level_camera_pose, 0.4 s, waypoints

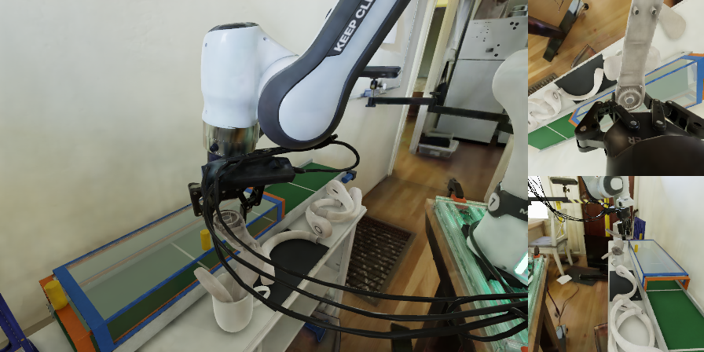R -74 301 434, -10 99 13, -92 -4 -40, 63. Camera 514, 0 42 91, 100 0 0
R482575359490599513408496460063

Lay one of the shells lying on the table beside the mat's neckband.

R515579384499599516401497516024
